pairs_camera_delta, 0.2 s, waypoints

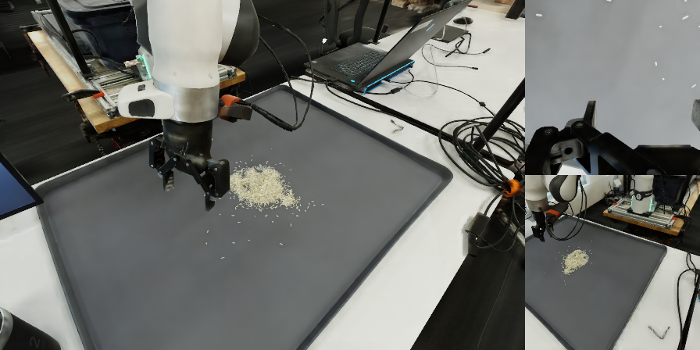R -135 43 471, -15 81 56, 90 35 -27, 88. Camera 454, 3 -70 -72

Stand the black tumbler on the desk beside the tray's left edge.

position x=-22 y=+30 z=-29 rotation rx=-4.0 ry=-0.3 rz=+2.5 grip=-1
